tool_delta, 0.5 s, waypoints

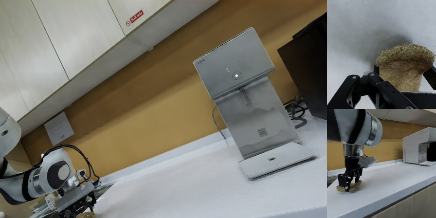R -517 260 722, -15 96 23, -82 0 -58, 65. Camera 283, 2 -3 100, 90 44 0

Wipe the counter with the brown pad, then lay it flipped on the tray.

R464518513499500498460
